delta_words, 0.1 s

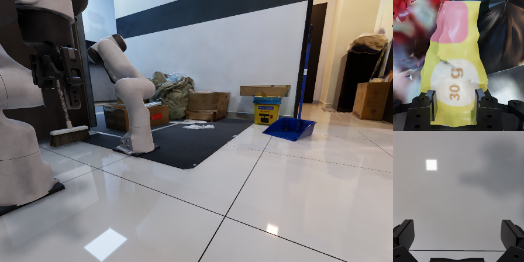R -271 31 353, 1 100 0, -87 0 49, 85. L -552 167 1537, 2 100 0, 87 -1 49, 31. Camera 347, 0 24 97, 100 0 0

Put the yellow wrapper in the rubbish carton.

L left 1 down 40 away 5 cw 1 tipleft 1 close 31
